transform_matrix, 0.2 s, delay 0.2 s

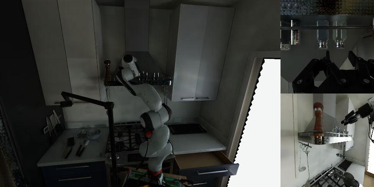R 369 351 915, 87 34 -36, -35 94 3, 52. Camera -803 -41 1051, 94 20 -29, 21 -98 1
matrix: -0.345 -0.351 0.871 0.369 -0.102 0.936 0.337 0.351 -0.933 0.027 -0.359 0.915; gripper: 0.052

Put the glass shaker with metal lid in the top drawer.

matrix: -0.319 -0.376 0.870 0.382 -0.129 0.927 0.353 0.366 -0.939 0.001 -0.344 0.922
